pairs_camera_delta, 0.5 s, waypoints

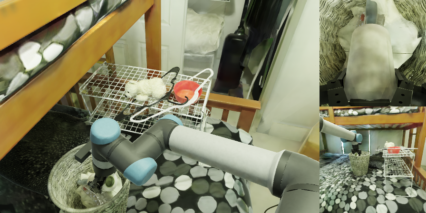R -186 260 824, -16 69 71, 51 -56 66, 55. Camera 989, 0 -76 -65

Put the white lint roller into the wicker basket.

position x=+0 y=+14 z=+13 rotation rx=-0.4 ry=+0.1 rz=-0.4 grip=+18
